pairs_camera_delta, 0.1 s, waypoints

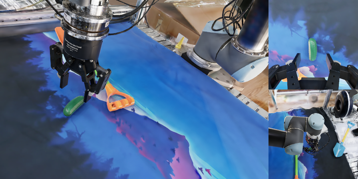R -139 3 533, -27 74 62, -86 -47 18, 64. Camera 430, 27 -74 -62

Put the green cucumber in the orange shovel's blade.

position x=+0 y=+2 z=+2 rotation rx=+0.2 ry=-0.4 rz=-0.3 grip=-1
